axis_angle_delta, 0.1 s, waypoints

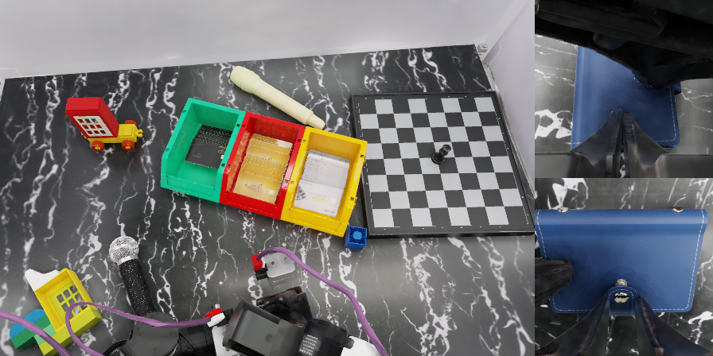R 167 -38 36, 38 8 -92, 22 -98 1, 19. L 177 7 32, 18 -94 -28, -98 -19 0, 0. Camera 133 -8 753, 40 -2 -91, -7 -100 -1

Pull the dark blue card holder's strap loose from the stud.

right position: -1.0 -0.3 0.8; rotation: 0.21 -0.98 0.00 14.3; gripper: 0.7
left position: -0.3 0.5 -1.0; rotation: 0.78 0.55 0.30 3.1
